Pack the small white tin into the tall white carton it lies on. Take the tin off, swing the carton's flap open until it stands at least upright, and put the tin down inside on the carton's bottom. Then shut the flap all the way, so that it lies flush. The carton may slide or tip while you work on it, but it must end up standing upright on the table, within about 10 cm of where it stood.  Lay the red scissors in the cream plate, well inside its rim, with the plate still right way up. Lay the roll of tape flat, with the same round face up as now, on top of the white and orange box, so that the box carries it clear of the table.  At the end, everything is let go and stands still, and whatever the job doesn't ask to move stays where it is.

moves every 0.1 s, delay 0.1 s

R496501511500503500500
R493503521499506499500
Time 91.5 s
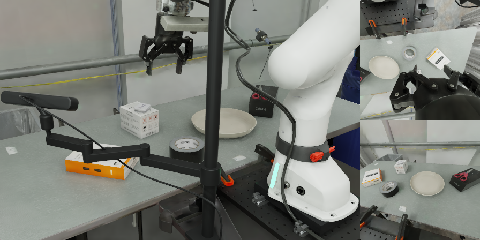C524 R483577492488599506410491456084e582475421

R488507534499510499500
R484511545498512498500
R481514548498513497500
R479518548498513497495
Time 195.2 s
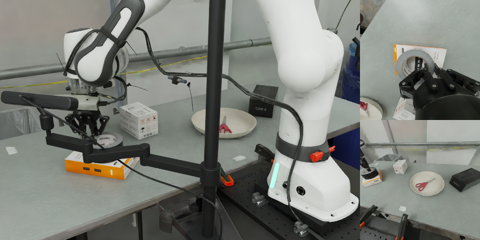C524 R424634499501600499401501517022e515497473

R498502500
R498502500
R498502500
R498502500500501500530
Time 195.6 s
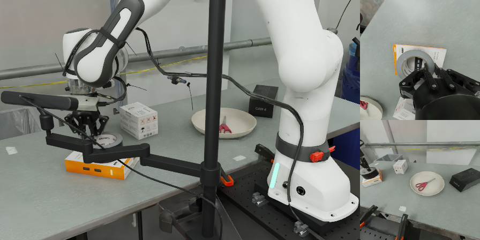C524 R424634499501600499401501517022e514497472

R498502500500501500530
R498502500500501500530
R499501500500500500521
R500497501501500500512
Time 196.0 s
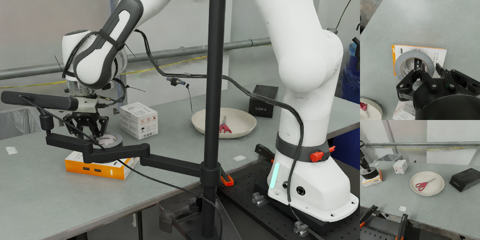C524 R423636499501600499402502518045e514498473

R501495501
R502494501
R503495500
R504495500
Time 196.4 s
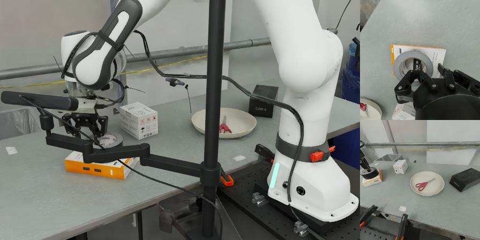C524 R422636499501600500402501518053e513498473

R504496500
R504496499
R504497499
R505499498
R505487498
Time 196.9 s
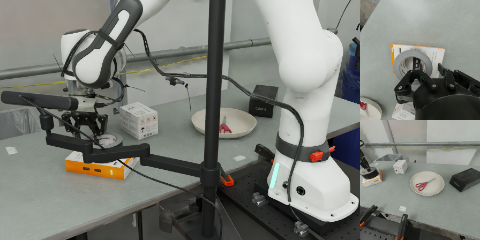C524 R422635499501600500402501518053e514498472

R504474499
R507452497500500499514
R510435495499500499514
R515423491498500500529
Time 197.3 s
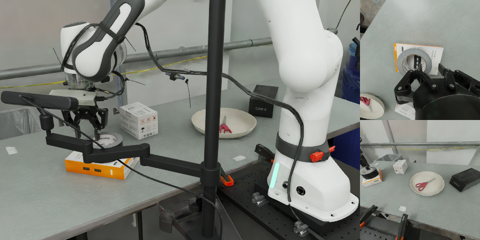C524 R423628500501600501402501518060e517494470

R519418487498500500519
R517442487497500500518
R514467489496499500510
R509491492496499500500
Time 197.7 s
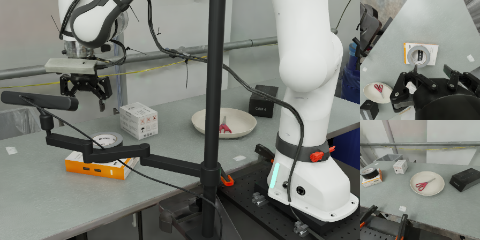C524 R427604499501600504402501519084e527484464

R504504494495498500500
R500508495495498500500
R498506496495498501500
R495504498496499501500
